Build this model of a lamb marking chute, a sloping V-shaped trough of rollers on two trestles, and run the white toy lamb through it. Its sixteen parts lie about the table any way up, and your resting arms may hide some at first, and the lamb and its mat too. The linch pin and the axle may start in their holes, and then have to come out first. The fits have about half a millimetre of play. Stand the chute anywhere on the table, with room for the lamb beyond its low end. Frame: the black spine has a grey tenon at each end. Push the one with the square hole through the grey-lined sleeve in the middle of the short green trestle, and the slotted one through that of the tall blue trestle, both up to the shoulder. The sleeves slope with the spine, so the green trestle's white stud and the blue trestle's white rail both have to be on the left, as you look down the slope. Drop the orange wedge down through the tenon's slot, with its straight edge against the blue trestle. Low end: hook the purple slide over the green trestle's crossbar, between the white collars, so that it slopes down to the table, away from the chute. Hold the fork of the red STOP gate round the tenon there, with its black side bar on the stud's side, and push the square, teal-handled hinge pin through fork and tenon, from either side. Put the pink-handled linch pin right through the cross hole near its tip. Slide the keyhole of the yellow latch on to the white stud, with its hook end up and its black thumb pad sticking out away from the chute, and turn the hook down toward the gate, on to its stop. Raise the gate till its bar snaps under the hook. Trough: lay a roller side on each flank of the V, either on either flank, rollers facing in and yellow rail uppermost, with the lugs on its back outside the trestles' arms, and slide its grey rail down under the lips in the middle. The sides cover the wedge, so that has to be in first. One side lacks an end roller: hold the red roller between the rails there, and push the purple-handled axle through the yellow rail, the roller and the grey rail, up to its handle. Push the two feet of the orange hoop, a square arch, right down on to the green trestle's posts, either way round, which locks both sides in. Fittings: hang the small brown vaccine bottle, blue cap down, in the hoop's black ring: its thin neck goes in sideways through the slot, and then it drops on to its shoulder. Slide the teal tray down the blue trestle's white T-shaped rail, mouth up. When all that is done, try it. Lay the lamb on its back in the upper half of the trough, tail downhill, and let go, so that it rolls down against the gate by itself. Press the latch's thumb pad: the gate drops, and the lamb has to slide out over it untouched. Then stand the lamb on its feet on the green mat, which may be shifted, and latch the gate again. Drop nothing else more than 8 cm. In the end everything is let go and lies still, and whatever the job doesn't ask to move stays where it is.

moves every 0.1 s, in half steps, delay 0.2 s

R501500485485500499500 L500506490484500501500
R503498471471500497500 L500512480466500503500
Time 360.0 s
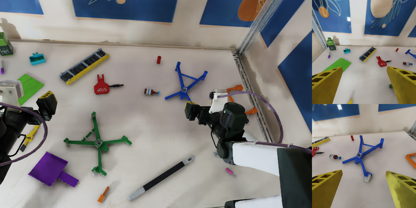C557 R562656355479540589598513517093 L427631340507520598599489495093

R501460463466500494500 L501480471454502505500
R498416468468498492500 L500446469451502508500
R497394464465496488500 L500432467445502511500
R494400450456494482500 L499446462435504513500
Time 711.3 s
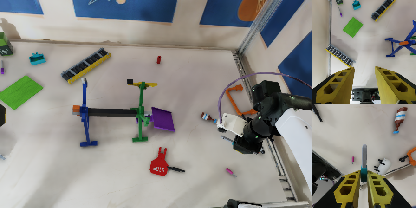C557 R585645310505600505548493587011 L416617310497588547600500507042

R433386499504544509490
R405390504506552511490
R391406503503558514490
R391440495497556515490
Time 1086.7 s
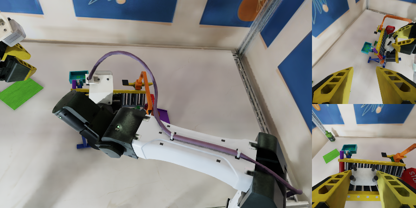C557 R477623332481551584598507518052 L435606344563567539553500415046

R478462500511504526500
R477462498511504526500
R477462498511504526500
R482464499509504525500
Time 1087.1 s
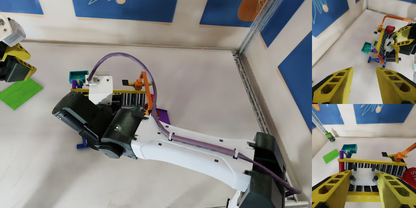C557 R476623332481550584598508517052 L435606344563567539553500415046

R487468505508504521500
R493472507507504515500
R497476505504502511500
R498484502503500507500
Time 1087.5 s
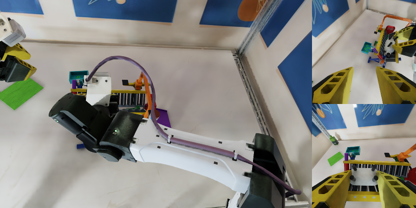C557 R474621332478546586597515516052 L435606344563567539553500415046

R500488500
R502490500
R502488500
R504488499
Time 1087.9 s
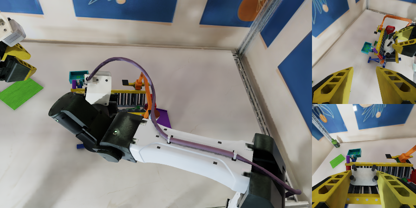C557 R473621333478545587597518516052 L435606344563567539553500415046

R504488499
R504490499
R502490500
R502496500
hold
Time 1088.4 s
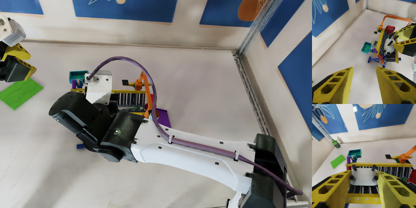C557 R473619332477544587597519516052 L435606344563567539553500415046

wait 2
R498508500
R496514499498498500500
R494520499
R494524499
R492518500
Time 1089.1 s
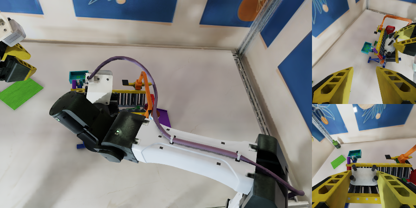C557 R474620332477544587597518516052 L435606344563567539553500415046

R492518500
R489522498496498501500
R491522498
R491520498
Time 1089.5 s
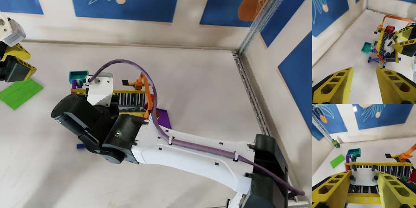C557 R474621332477544587597519516052 L435606344563567539553500415046

R491520498
R491520498
R492518500
R491518498
R492518500
R492516500
R494516501
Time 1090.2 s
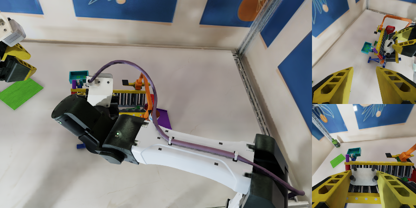C557 R473622332476545586597519517052 L435606344563567539553500415046

R494514501
R496514501
R496514501
R498508500
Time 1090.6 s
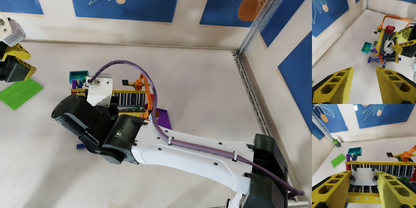C557 R473623332476545586597519517052 L435606344563567539553500415046

hold
hold
hold
hold
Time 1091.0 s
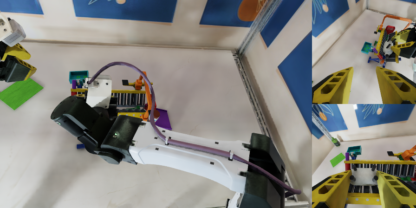C557 R473624332476546586597519517052 L435606344563567539553500415046

R500500500500500498519
R500498500500500498519
R500500500500500498512
hold
hold
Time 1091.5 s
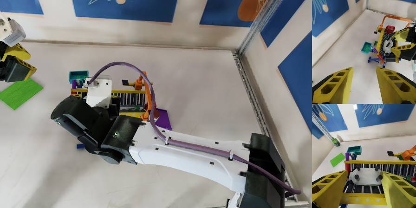C557 R473624332476546586597519517070 L435606344563567539553500415046

hold
hold
hold
hold
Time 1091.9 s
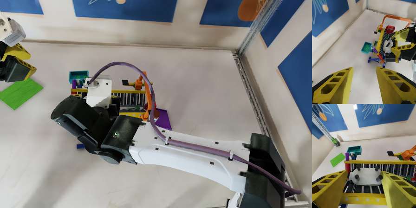C557 R473624332476546586597519517070 L435606344563567539553500415046

hold
hold
hold
hold
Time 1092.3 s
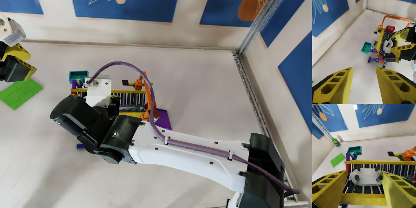C557 R472623332476545586597519517070 L435606344563567539553500415046

hold
hold
hold
hold
